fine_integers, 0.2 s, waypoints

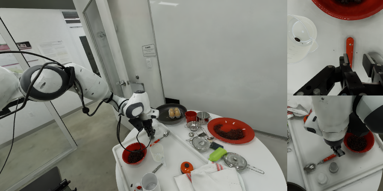R 694 38 90, -1 -1 -100, 22 97 -1, 30. Camera 305 -461 666, 59 71 -39, 69 -69 -21
69398,3841,9037,-3508,-31143,102,3045

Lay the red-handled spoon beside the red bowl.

69612,3646,4041,-3229,-31285,27,3086
